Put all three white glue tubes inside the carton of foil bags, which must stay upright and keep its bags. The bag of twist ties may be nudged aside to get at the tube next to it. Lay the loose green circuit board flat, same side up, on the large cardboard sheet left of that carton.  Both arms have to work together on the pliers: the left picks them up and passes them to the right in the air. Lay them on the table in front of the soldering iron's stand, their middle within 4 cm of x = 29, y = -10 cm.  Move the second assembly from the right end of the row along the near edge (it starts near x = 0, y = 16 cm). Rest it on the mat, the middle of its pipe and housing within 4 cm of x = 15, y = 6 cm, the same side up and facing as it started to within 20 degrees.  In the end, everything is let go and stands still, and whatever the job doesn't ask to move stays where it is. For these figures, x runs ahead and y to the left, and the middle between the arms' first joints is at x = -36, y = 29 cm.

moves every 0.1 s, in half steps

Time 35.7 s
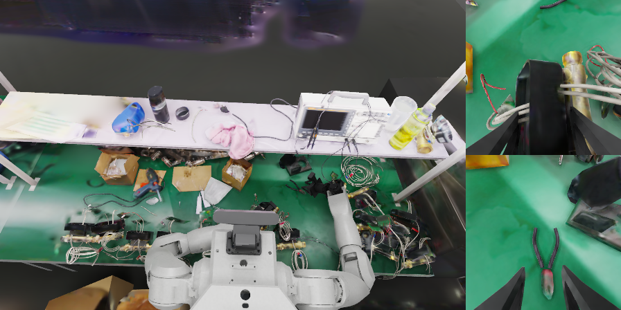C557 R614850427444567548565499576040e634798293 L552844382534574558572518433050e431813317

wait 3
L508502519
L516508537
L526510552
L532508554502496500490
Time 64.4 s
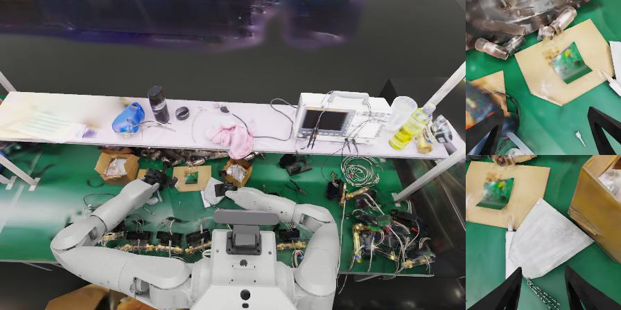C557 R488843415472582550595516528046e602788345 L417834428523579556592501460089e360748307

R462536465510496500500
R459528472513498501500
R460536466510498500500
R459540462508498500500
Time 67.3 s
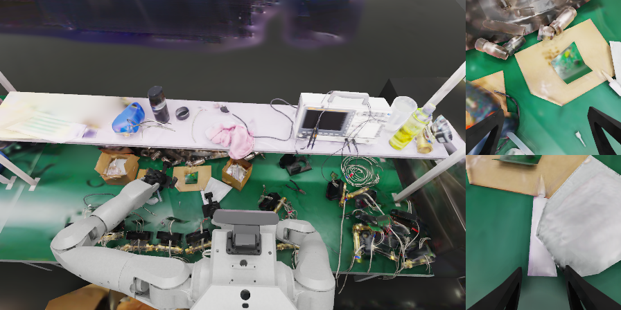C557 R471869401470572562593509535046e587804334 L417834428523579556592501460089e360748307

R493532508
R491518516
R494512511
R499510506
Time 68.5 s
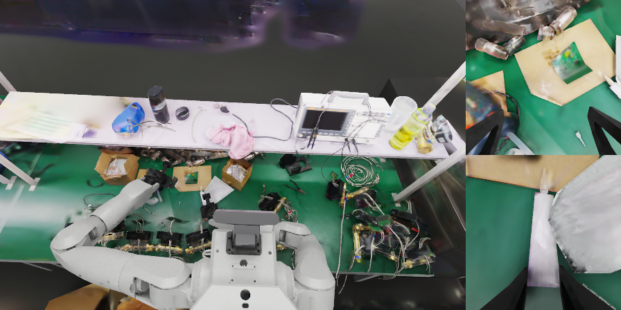C557 R467871400471574561593509535033e583806331 L417834428523579556592501460089e360748307

R490424484503500503490e512512479
R525408494506502507490e540512469
R564416503506506509490
R597446502505508503490
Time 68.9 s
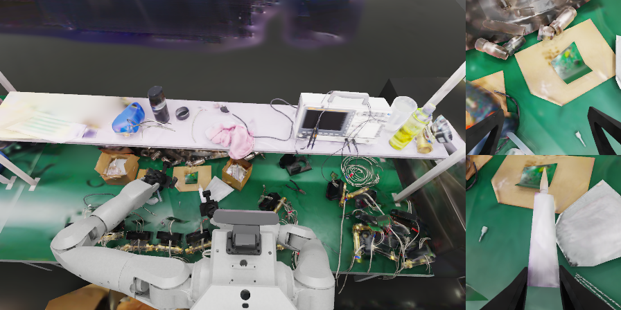C557 R470853398467570564593513534033e589807327 L417834428523579556592501460089e360748307

R602448519507508503490e580498464
R593438533507508505490e568498465
R581434536505506505490
R574438529503502503490
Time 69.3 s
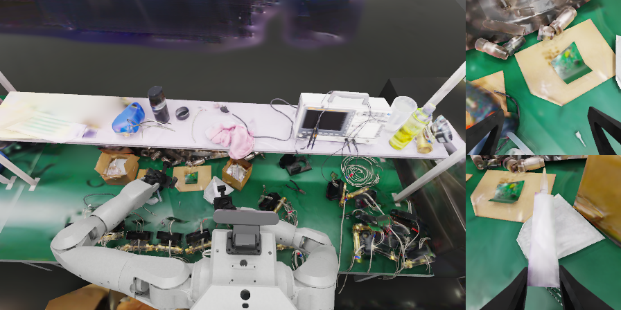C557 R488843403469568567595514529033e603805322 L417834428523579556592501460089e360748307

R572430542505502503490e550486485
R577420555509506502490e544486484
R569436544507506503490
R555454527
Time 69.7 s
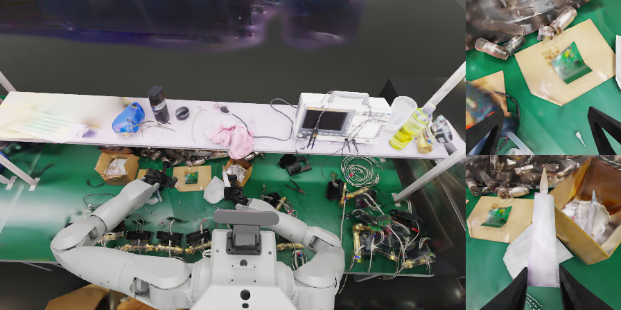C557 R501830412470564570595515527033e611802321 L417834428523579556592501460089e360748307

R530474516
R515484511e502504491
R504488507e496508491
R496490501
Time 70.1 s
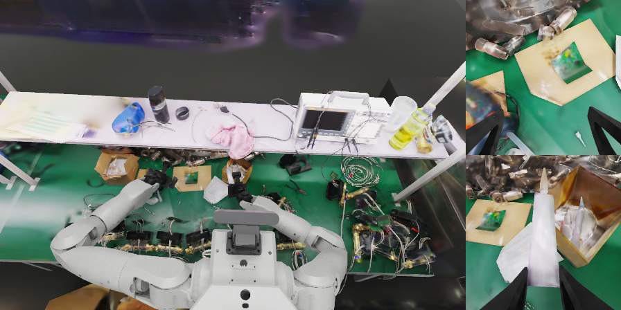C557 R506827415471564571595514526033e614801321 L417834428523579556592501460089e360748307

R495498495
R495496497
R498494500
R498496500
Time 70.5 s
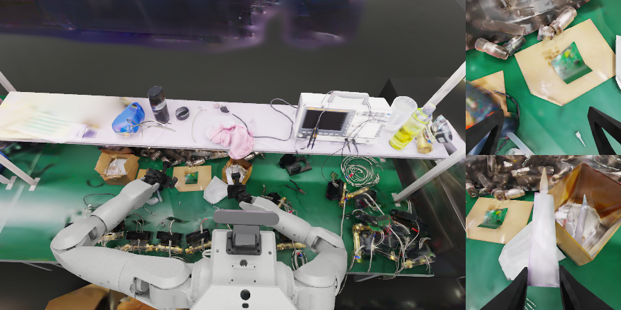C557 R505827414470564570595514527033e613801321 L417834428523579556592501460089e360748307

hold
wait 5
R508504519492506502490
R516510537482510502490
R522512553476512503490
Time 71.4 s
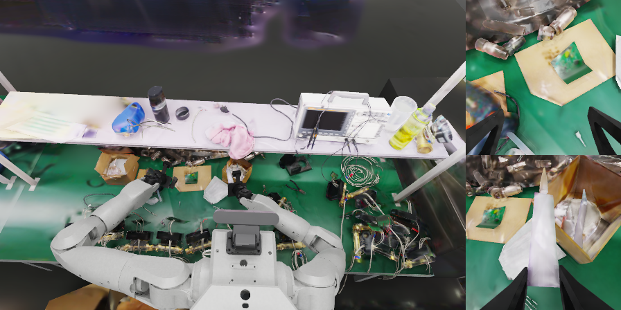C557 R506829417471570565596519523033e611802322 L417834428523579556592501460089e360748307

R525512560474512504490
R526508564474512504490e461502529
R524508564474512504490e460498533
R519516557473510506490
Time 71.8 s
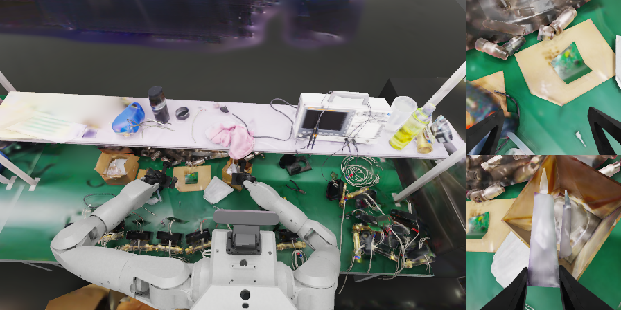C557 R511831429473580553596525511033e605801328 L417834428523579556592501460089e360748307

R516520556471508506490
R515526552468502503490
R510530545467496499490e484452569
R500530529473494498490e496446566
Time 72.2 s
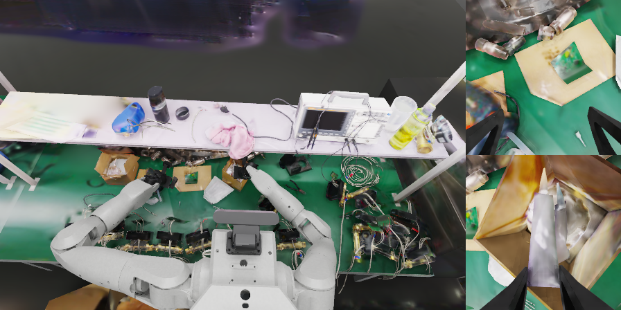C557 R513839436471590533596529504033e600797336 L417834428523579556592501460089e360748307

R505526523477494497490e498450558
R513508522489500498490
R509502514
R500504502500500500514e521470520
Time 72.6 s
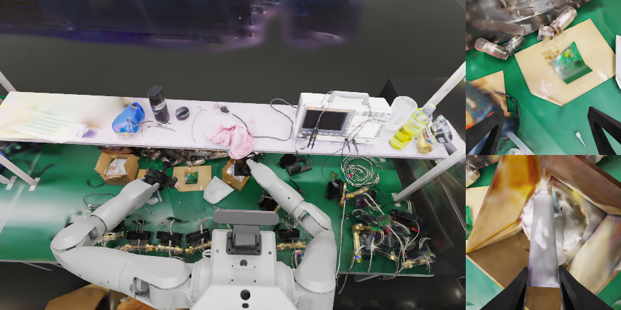C557 R513840439472592526596529504033e600791343 L417834428523579556592501460089e360748307

R499508496500500498514e528462525
R507476503512504497513
R517444515525510501500
R510440490531508503500e560480485
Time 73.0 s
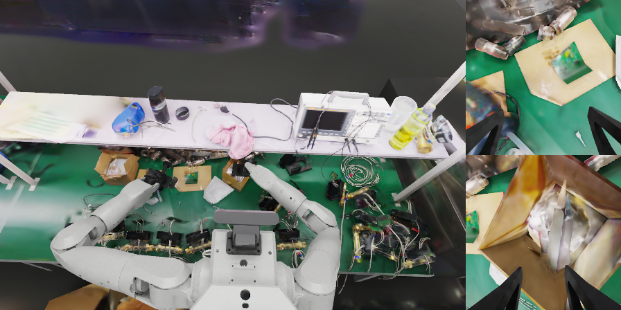C557 R512834439472588537596529504046e606787344 L417834428523579556592501460089e360748307

R505446476536508505500e565482478
R515448454531508503500
R518448441528510506500
R513476456515504505500
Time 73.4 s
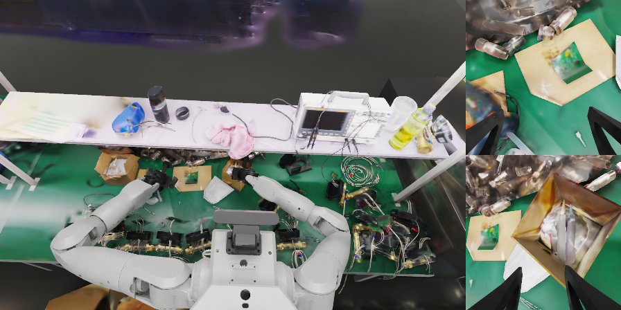C557 R512823431470576557594532506046e616786339 L417834428523579556592501460089e360748307

R512504479
R516512501
R509504502
R507504503
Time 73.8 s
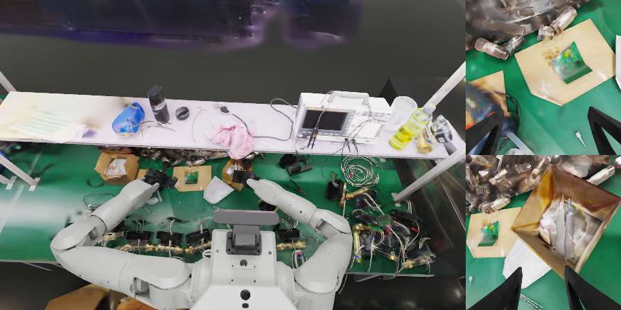C557 R513824429470576557594532506046e618787336 L417834428523579556592501460089e360748307

R507502503
R504500501
R504500501
hold
hold
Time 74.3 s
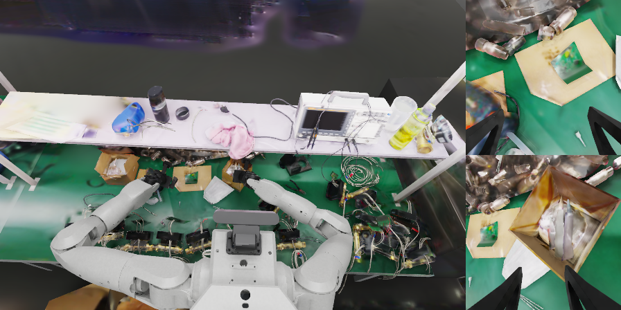C557 R513824429471576558595532505046e618786336 L417834428523579556592501460089e360748307

hold
hold
hold
hold
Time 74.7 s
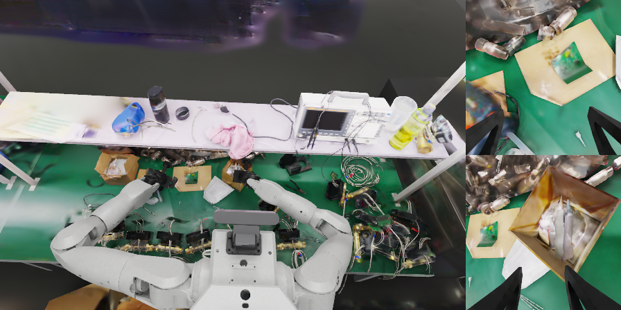C557 R513824429471576558595532505046e618786336 L417834428523579556592501460089e360748307

hold
hold
hold
hold
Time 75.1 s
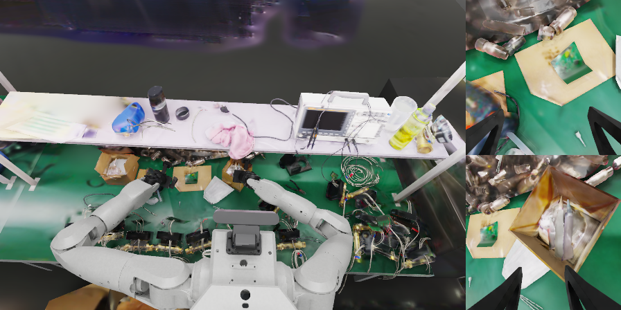C557 R513824429471576558595532505046e618786336 L417834428523579556592501460089e360748307

hold
hold
hold
hold
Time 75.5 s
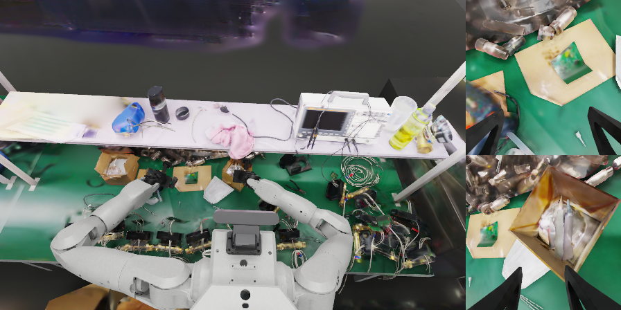C557 R513824429471576558595532505046e618786336 L417834428523579556592501460089e360748307

done
